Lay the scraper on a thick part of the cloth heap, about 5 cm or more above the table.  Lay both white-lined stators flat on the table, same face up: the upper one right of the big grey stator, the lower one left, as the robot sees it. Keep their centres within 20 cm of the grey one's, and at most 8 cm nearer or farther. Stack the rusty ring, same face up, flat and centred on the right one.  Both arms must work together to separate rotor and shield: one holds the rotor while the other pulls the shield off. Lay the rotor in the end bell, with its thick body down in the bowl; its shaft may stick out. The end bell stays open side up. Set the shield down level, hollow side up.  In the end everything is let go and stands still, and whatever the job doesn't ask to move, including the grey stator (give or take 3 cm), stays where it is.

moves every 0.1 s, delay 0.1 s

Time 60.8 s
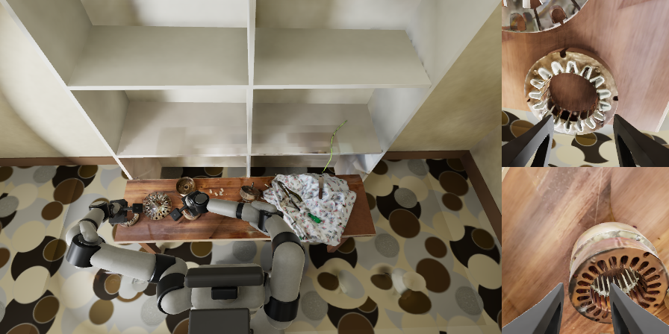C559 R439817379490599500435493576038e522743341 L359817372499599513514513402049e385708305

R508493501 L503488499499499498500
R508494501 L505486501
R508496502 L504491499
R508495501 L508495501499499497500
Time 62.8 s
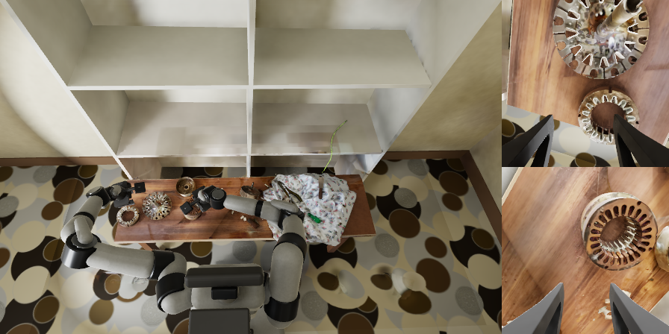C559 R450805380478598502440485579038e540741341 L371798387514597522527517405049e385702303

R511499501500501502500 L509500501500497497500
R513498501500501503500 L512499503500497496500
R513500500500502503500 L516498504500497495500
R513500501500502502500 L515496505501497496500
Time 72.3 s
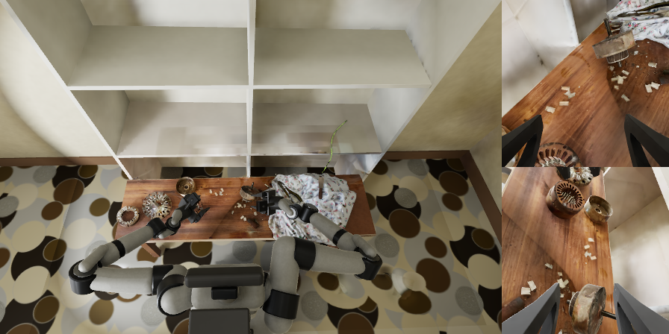C559 R505786379415546528497445583045e593729301 L452795381564548561563514423068e381729289

L494496491505510501500e503534464
L496504490503510502500e507537468
L503517483499510501500e511543471
L510512486500511501500e516553471
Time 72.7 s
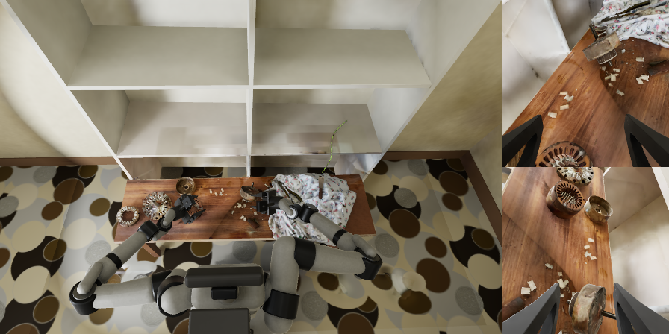C559 R505786379415546528497445583045e593729301 L451793377572545554551519416068e381736278

L512504493502510502500e523565467
L513503496502509502500e529577462
L513503497502508502500e535588455
L510503499501506502500e538596448
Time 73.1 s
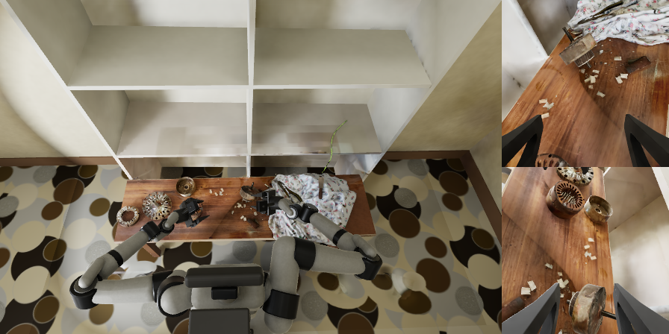C559 R505786379415546528497445583045e593729301 L456795374578545544540520410068e381735282

L505501500501504502500e539602441
Le539605435
L499499502e539606432
L499499503e539606432
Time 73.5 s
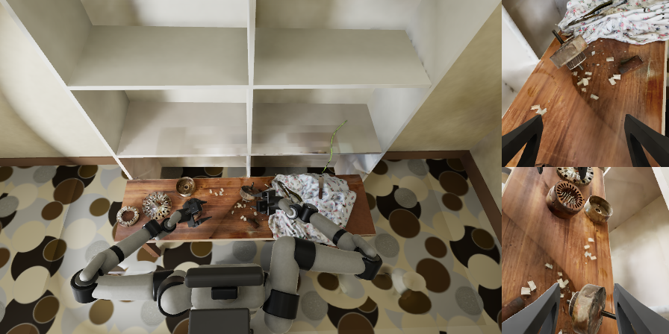C559 R505786379415546528497445583045e593729301 L459796373579546541535521409068e381733285

L499499502e539606432
Le539607431
Le539607431
hold
R501500500501501501500 L496501497501498499500
R503499499 L492503493501496497500
R504500498500501502500 L490504489500494496500
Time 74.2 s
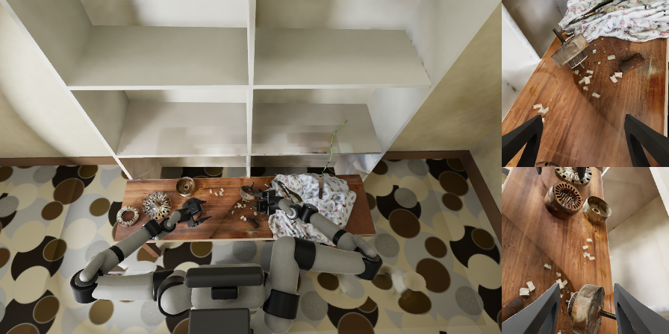C559 R506786379415545528498444583045e593728301 L457796373578546542536522409068e381734284

R503499498 L492503487500495496500
R503500499500501502500 L493504489499495496500
R503499499501501502500 L492507488499495497500
R503499499501501503500 L493505487499496497500
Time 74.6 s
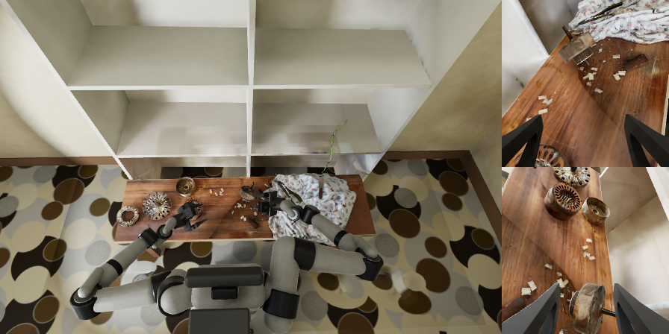C559 R507786379414543529500444583045e593728300 L453797370577541549543522413068e382740273

R504499499 L492505487499495496500
R504499500501501502500 L491505488499494496500e516527462
R503498500 L493505488499495496500
R504499499501501503500 L497507491499492495500
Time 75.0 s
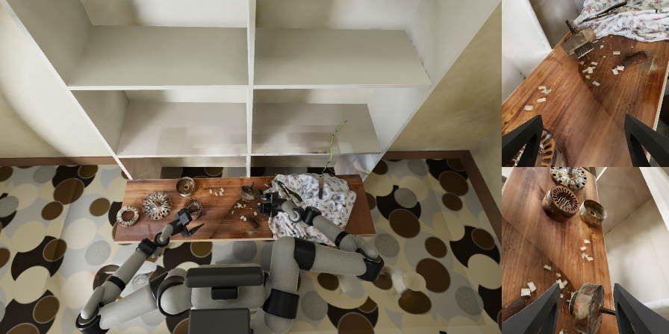C559 R508786378413540530503443582045e594727300 L449799365575538554550520416068e387749260

R506499498501501504500 L500511492499490494500
R506500499500502504500 L503511492499490494500e519520477
R505499499500501503505 L506506499499493496500e512514490
R503498499501501502505 L512503504498496498500
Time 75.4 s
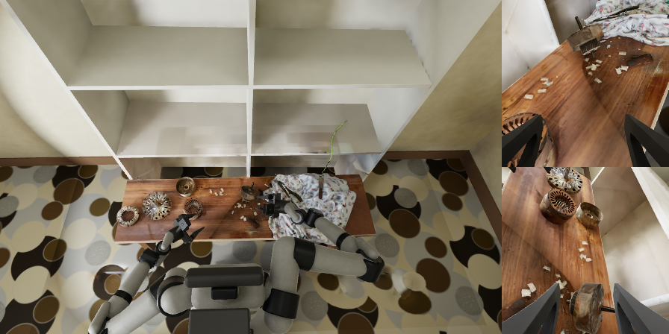C559 R510786377412536531506443582045e594727299 L449803362571533562561516422068e392756252

R504498500501501502500 L515501508
R503499499501501502500 L515500509499499500500
R504499499501501503500 L515502507499498499500
R504499499 L514502508499498499500
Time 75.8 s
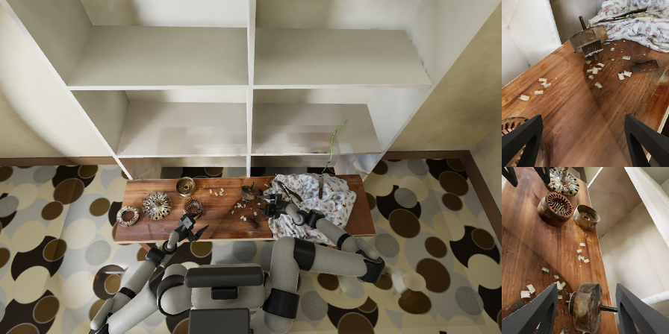C559 R511785377411533533509443582049e594727299 L453805365569533564564513424068e392758255

R504499499500501502500 L514502508499498499500
R502498500 L509500507
R503499500501501502500 L508500507499498500500e495497515
R503499500 L511503507e496498517
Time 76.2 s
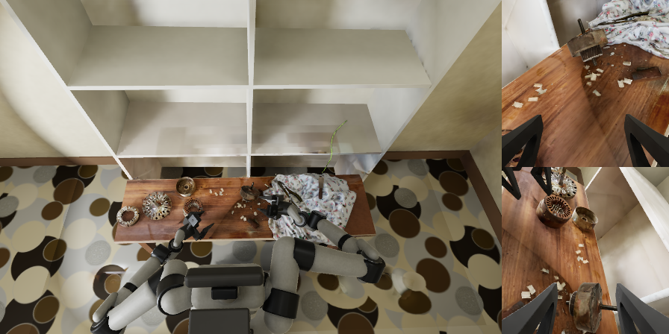C559 R512785376411530533511443581049e594727298 L458805368569532565565512425068e392759260

R504499499501501502500 L512505507498498500500
R504499499501501502500 L510505509499497501500
R504499499501501503500 L511504509499497500500
R504499499 L511503509498497499500e505508511
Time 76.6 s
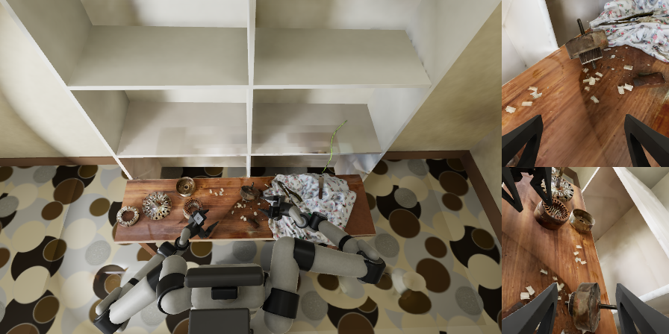C559 R514785376410527535514443581049e594727298 L463807370567534566567510426068e393761265

R504499500500501502500 L511503509498497499500e505507512
R503499500 L508502507
R502499500501501502500 L507503508499498500500
R503498499501501503500 L510505507498497500500
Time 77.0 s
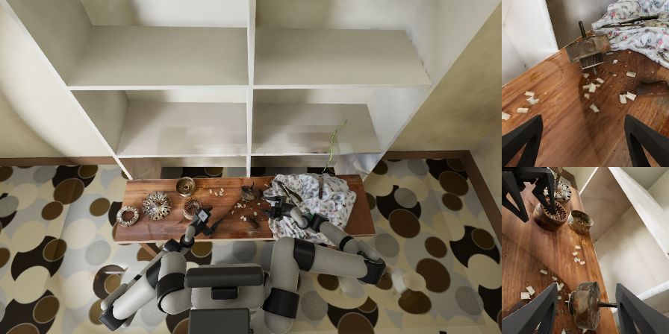C559 R515785376410525535516443581049e594727298 L467808373566534567569509428068e395764268

R504499499 L512505507498497499500
R504499499501501502500 L513504508499497499500e507507511
R504498500501501502500 L512505508499497500500e506506513
R503499499501501502500 L512504509499498500500
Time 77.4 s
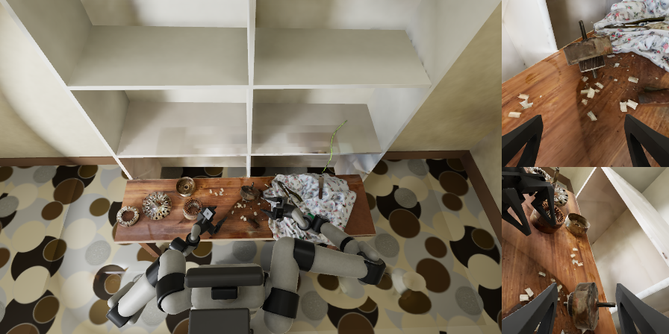C559 R516784375410522537519443580049e595727297 L472810376564535569571507430068e398767270

R503499499501501503500 L512503510499497500500
R503499500 L509504505
R503500500 L509503505498498499500
R502498500501501502500 L510504507498498499500e506504511
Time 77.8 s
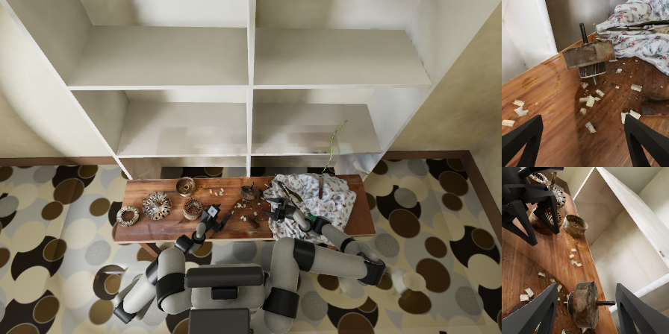C559 R517784375409519537521443580049e595728297 L476810379562535570573506432068e402771274

R503498499501501503500 L514505507498498499500e508506512
R504499499 L513503508498498500500
R504499499500501502500 L512503508498497500500
R504498500501501503505 L513504507498497499500
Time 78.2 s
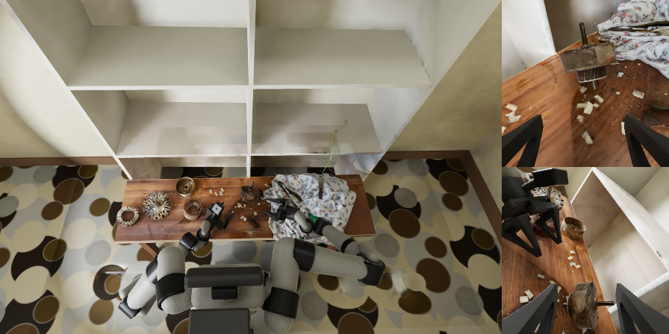C559 R518784374409516538523443579049e595728297 L480812382561536571575504434068e405773277

R504499499501501503505 L513505507
R503499500 L514505507498498500500
R502498499501501502500 L513504507498498500500
R502498500 L509502504
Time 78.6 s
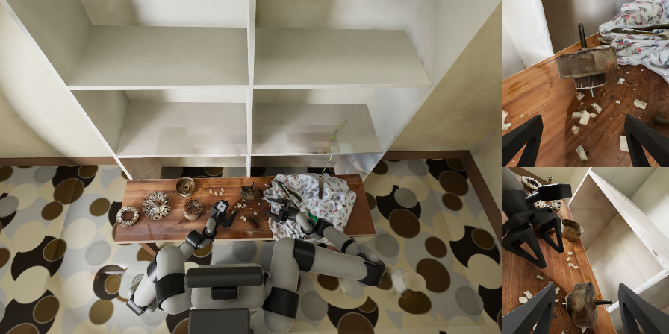C559 R520783374409513539526444579053e595729296 L485814385559537572577502436068e409776280

R502499499500501502500 L508503503499498499500
R502499500 L509505503
R503500500500501502500 L511505503
R502499499 L509503504498499500500
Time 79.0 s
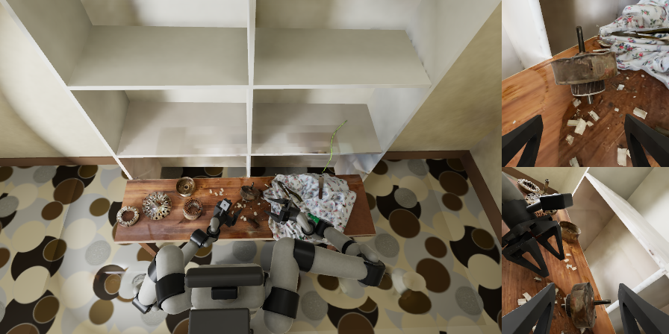C559 R521783373409511540528444578053e595729296 L488814387558536573578501438068e413779281

R502499500 L508502504
R501498500501500502500 L508503503499498500500
R501499500 L507504502
R501500500 L507504501
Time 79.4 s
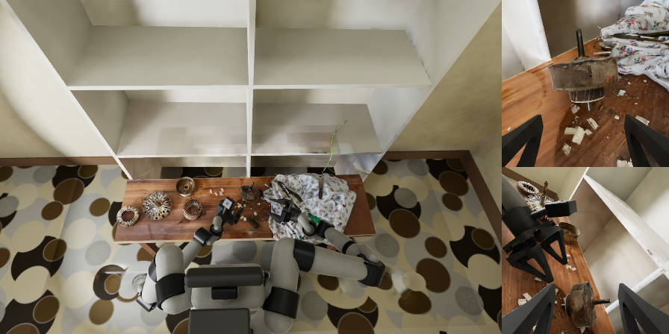C559 R522783373409510540528444578053e595729296 L490815389556537574579501439068e416780283

R500498500 L506503501498499500500
R500498500501501502500 L505502502
R500498500 L507502501
L506503501
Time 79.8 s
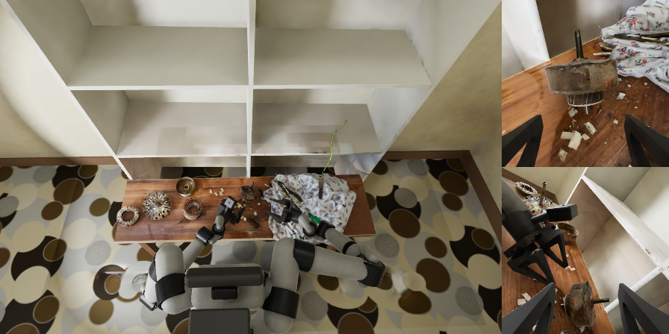C559 R522783373409509541530445578053e595729296 L492815390556537574580500440068e418781284

R500499500 L505504501
R501498500 L505503501499499500500e510505498
R500499501 L505502500e509505496
R501500500501500501500 L505501500
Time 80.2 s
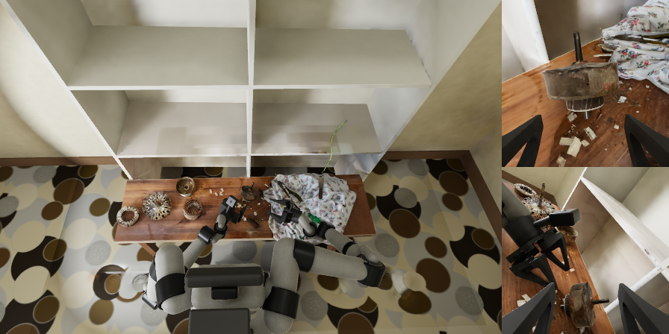C559 R523783373409508541531445578053e595729296 L494816391555537575581500441068e420782285

L504503500
R501499500 L504503501498499500500
R500499500500500501500 L505504501
L506503501
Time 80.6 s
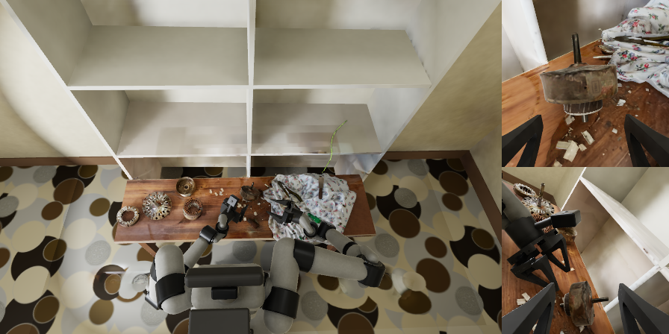C559 R523783373409507542531445577053e595729296 L495816392554537575581499442068e422783285

L505504499
L503502498
L501501499
L501502498e504502497
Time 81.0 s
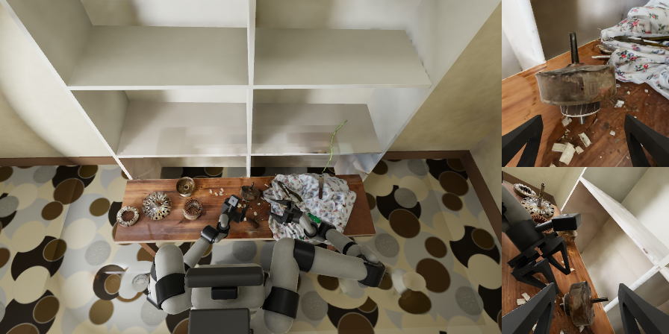C559 R524783373409507542531445577053e595729296 L496817392554537575581499442068e423783285

L501502498e504502497
L501500499
hold
hold
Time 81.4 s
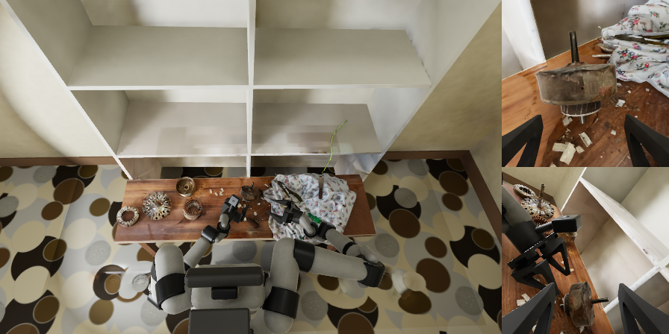C559 R523783373409507541531445577053e595730296 L496817392554538575581500442068e424783285

hold
hold
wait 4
L506510510500495500500
L511520520500490499500
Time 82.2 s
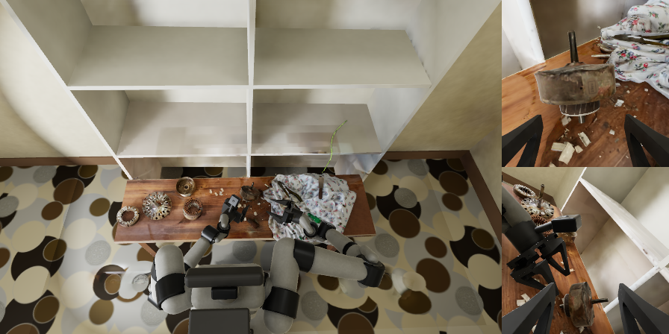C559 R523783373409507542531445577053e595730296 L496817393553538575582499443068e426784285

L515527524500487499500
L512514516500492499500
L511507512501497498500e524504504
L509507512e520503504
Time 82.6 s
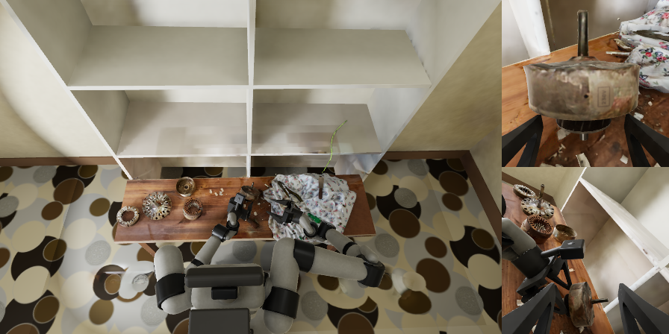C559 R523783373409507542531445577053e595730296 L500825400544539581588498453068e437787288

L508512512
L510510511
L504505508500500500460
L501499506501500500460
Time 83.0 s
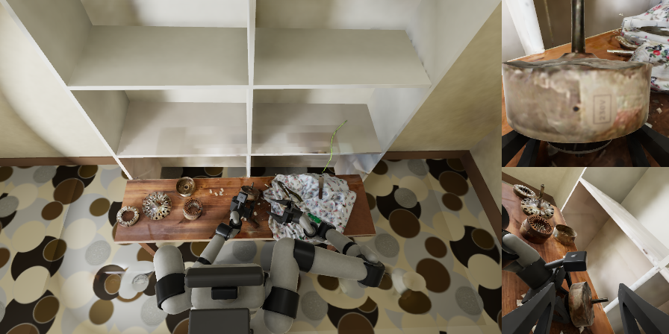C559 R523783373409507542531445577053e595730296 L503830403544539581589497454062e443787290

L500498502501500500460
L500497502501500500460e505501497
L501497502501500500460e506501497
L501495503501499499460
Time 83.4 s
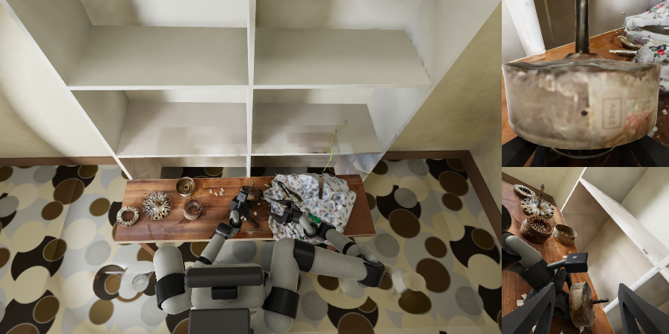C559 R523783373409507542531445577053e595730296 L502830404544539581589498453051e443787291

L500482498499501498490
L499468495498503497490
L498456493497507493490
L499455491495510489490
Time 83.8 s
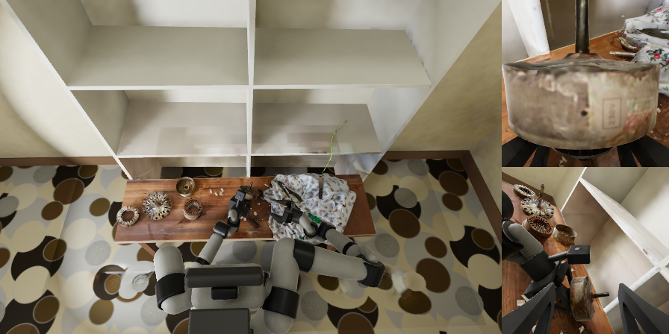C559 R523783373409507542531445577053e595730296 L501825402546542578588494452051e441788289

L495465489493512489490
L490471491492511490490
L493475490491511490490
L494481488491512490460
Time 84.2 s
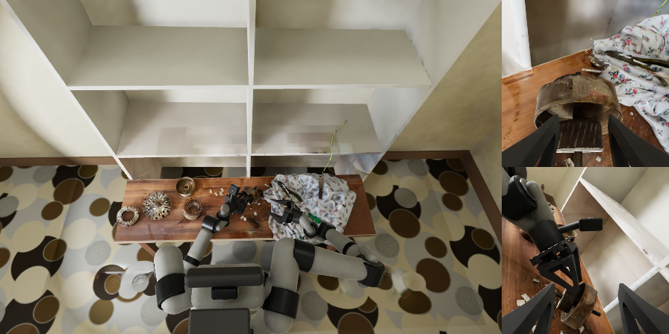C559 R523783373409507542531445577053e595730296 L500811398564540566577475441030e433787288

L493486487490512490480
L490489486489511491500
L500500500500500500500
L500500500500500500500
